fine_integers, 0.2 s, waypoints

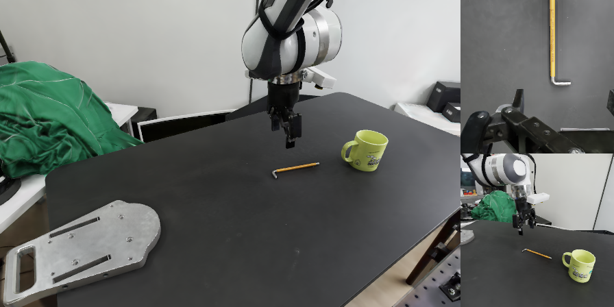R 563 -81 114, -4 -13 -99, -95 30 0, 88. Camera 130 377 479, 69 -46 -56, -54 -84 3
56301,-8073,11381,17972,-24421,1197,8760

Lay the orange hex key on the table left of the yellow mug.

56620,-8090,11413,17995,-24437,1264,8760
